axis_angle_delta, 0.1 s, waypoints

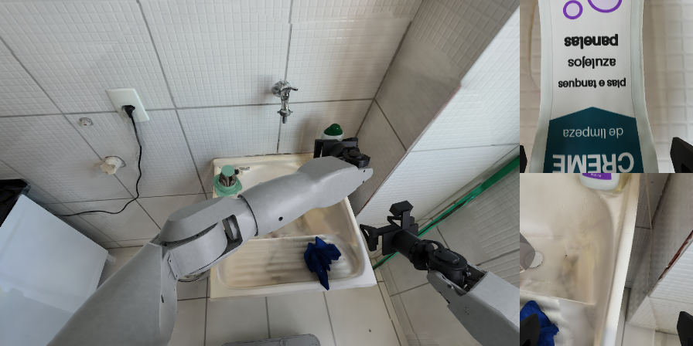R 419 -314 149, 78 15 -60, 18 -98 -1, 89. L 699 -236 202, 87 -4 -49, 4 100 0, 90. Base. Head -5 55. Camera 166 55 783, 59 -6 -81, -9 -100 1

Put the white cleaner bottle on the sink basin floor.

right position: 0.0 0.0 0.0; rotation: 0.36 0.29 -0.88 0.2
left position: 0.2 -0.1 -0.1; gripper: 9.0
base: -0.1 -0.1 0.0
